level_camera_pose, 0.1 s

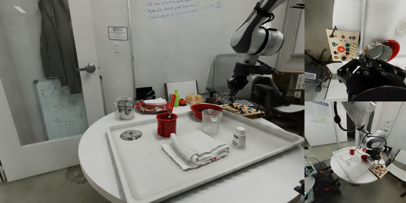R 417 193 781, -15 97 18, -93 -8 -37, 8. Camera 319, -1 26 96, 100 3 0
R604548445485597518407492463008

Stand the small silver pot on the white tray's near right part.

R603546434480596518413491451000
